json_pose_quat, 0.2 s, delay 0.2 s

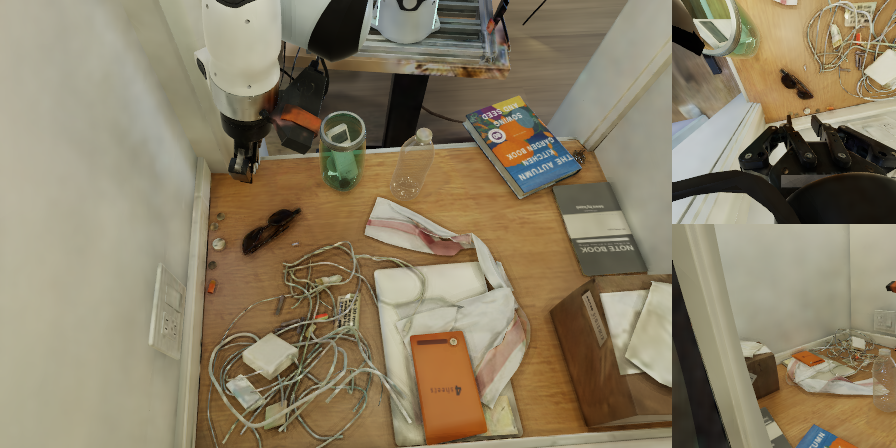R 607 -272 204, 2 -15 -99, 100 -5 2, 40. Camera 1009 -83 815, -45 -5 -89, -10 100 0
{"arm": {"position": [0.607, -0.272, 0.204], "rotation": [0.060, 0.722, 0.688, -0.047], "gripper": 0.040}}

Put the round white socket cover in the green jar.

{"arm": {"position": [0.648, -0.317, 0.151], "rotation": [0.063, 0.705, 0.703, -0.067]}}
